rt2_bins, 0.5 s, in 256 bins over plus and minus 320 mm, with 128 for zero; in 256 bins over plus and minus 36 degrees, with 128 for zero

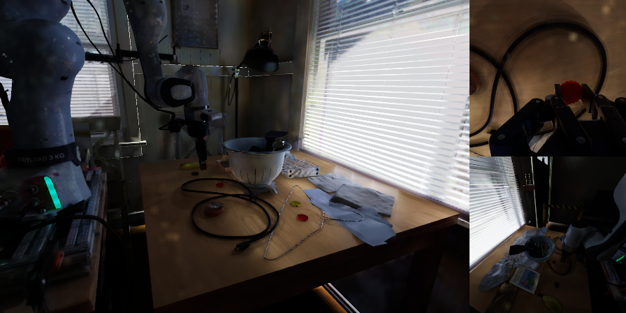R 418 163 90, 7 -2 -100, 21 98 0, 31. Camera 154 -671 373, 41 87 -28, 90 -43 1

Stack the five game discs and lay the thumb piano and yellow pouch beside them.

0 129 167 119 133 137 161 254
